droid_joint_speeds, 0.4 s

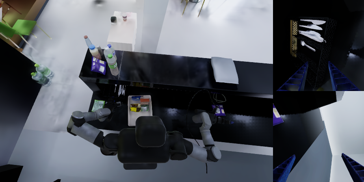R joints 24 -65 -20 -110 5 93 -66, 157 -764 256, -1 -96 -27, -28 -26 93, 102. L joints -77 85 -116 -124 -17 41 45, 424 280 92, 72 -19 -67, -69 -10 -72, 48. Camera 54 54 1281, 36 -2 -93, -1 -100 1

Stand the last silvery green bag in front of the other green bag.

[0.00, 0.00, 0.00, 0.00, 0.00, 0.00, 0.00, 0.00, -0.04, -0.55, 0.04, 0.29, 0.97, 0.98, -0.51, 0.54]
